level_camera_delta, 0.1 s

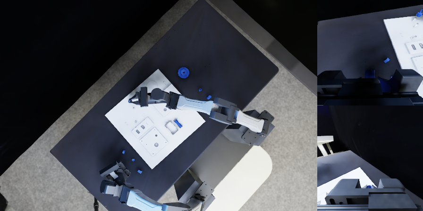R -141 1367 138, -97 23 -5, -6 0 100, 12. L -204 1401 -219, -32 79 53, 85 -2 53, 52. Camera 1428, 0 100 8, 100 0 0

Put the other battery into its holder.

R501514499500500498488 L500500500500500500501
